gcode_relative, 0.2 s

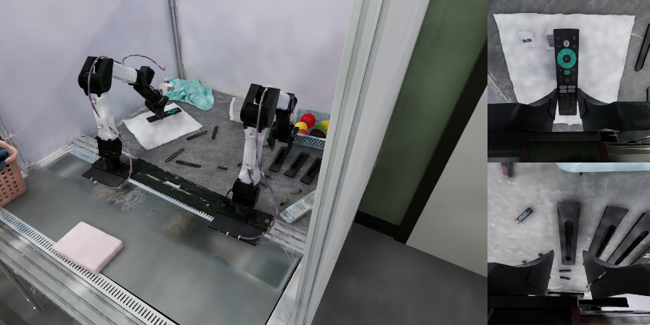R 366 -303 55, 25 1 -97, 4 -100 0, 61. L 367 336 64, 48 -23 -84, -44 -90 -1, 44. Camera -712 -644 902, 70 33 -64, 43 -90 0

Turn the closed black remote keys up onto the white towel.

T1 G91 G1 X-0.6 Y0.2 Z-6.9 A0.0 B0.0 C0.0 S62.3
T2 G91 G1 X0.0 Y0.2 Z-5.1 A0.0 B0.0 C0.0 S0.0
